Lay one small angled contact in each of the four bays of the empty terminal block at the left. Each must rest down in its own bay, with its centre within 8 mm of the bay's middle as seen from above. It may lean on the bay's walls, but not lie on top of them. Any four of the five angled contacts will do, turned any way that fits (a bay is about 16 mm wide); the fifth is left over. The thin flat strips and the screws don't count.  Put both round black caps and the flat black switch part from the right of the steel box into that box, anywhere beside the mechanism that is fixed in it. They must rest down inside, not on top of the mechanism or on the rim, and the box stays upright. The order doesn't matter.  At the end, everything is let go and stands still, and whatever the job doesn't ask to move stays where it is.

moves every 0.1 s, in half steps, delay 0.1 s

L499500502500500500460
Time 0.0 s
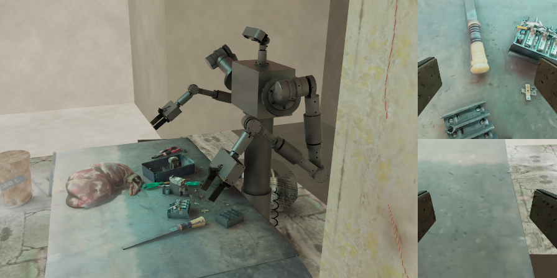C520 R421681801425561473467501594078e562659849 L499681596445581482466498594078e610674629

L500504504502498501460
L501504503502498501468
L502506501501500498485
L503504499501500498494
hold
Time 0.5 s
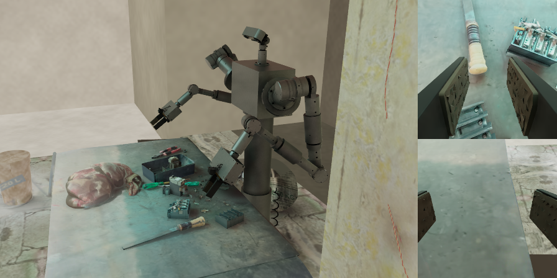C520 R421681801425561473467501594078e562659849 L498681596444581482467498594031e610675629

hold
hold
L489510524505504498500e490502492
L464528580512518490500e461508466
L449548643519536477500e422512435
L459558673520546465500e392506413
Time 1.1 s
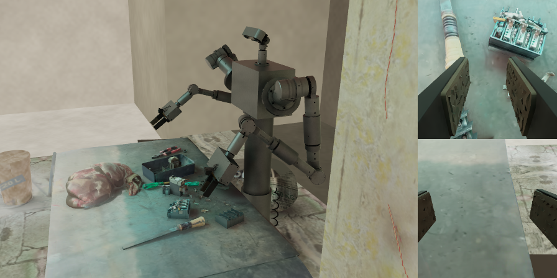C520 R421681801425561473467501594078e562659849 L494686608449586493475493597030e604675624

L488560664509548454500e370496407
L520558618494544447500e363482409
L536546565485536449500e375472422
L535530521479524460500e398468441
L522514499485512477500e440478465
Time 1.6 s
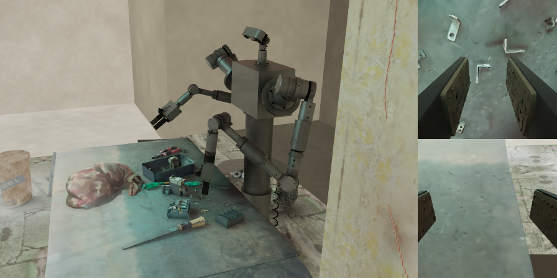C520 R421681801425561473467501594078e562659849 L497701640492600505508496600030e575672603

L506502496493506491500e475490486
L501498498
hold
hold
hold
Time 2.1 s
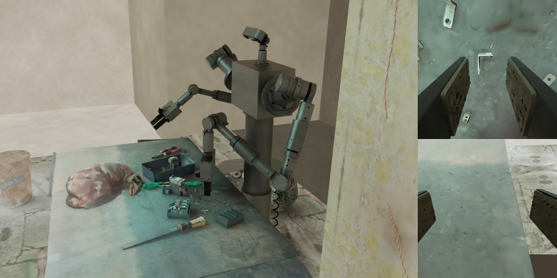C520 R421681801425561473467501594078e562659849 L499702639499600499512501599030e568670599

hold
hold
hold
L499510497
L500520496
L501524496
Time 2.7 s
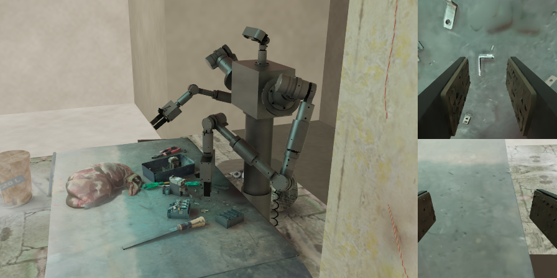C520 R421681801425561473467501594078e562659849 L499703639499600499512501599030e568670599

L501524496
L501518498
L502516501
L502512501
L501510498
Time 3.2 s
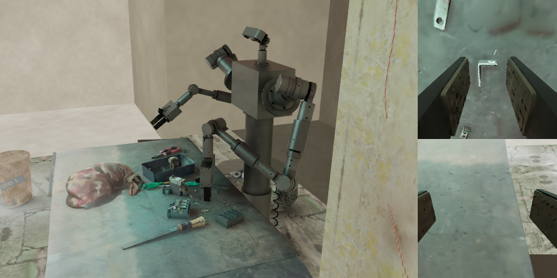C520 R421681801425561473467501594078e562659849 L499709639499600499512501599030e571670598

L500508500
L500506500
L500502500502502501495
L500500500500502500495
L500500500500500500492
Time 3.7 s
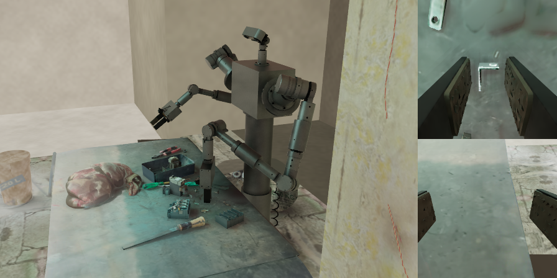C520 R421681801425561473467501594078e562659849 L499710638499600499513501599027e572670598

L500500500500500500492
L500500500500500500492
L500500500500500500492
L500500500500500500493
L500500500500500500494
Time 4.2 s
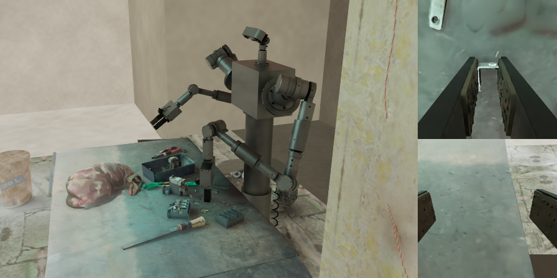C520 R421681801425561473467501594078e562659849 L499710638499600499513501599015e572670598

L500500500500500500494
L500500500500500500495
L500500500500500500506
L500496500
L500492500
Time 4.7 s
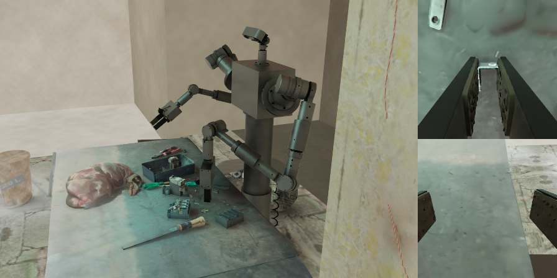C520 R421681801425561473467501594078e562659849 L499710638499600499513501599014e571670598

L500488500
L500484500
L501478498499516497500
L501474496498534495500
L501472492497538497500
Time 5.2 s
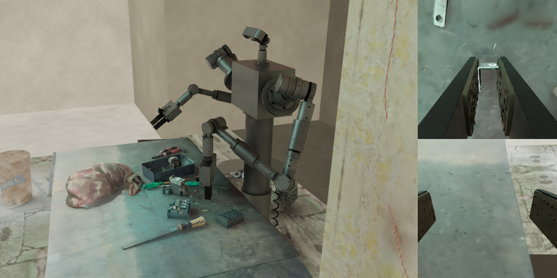C520 R421681801425561473467501594078e562659849 L500706638501600499522501598014e569669597

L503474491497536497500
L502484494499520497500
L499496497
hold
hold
